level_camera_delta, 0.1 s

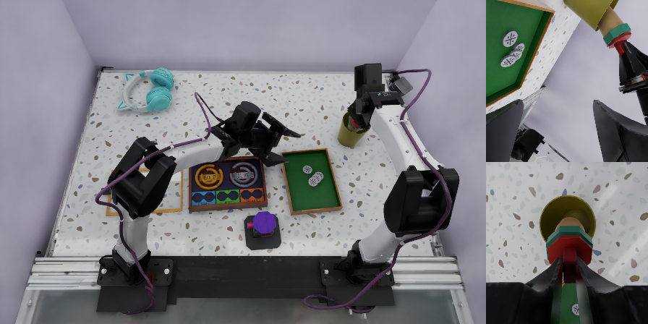R 359 783 581, 44 72 53, 60 20 -77, 16. L 147 820 498, 80 53 28, 35 -79 51, 77. Camera 964, 1 88 48, 100 -1 0

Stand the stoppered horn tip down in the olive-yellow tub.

R500499501501501500527 L500500500500500500502
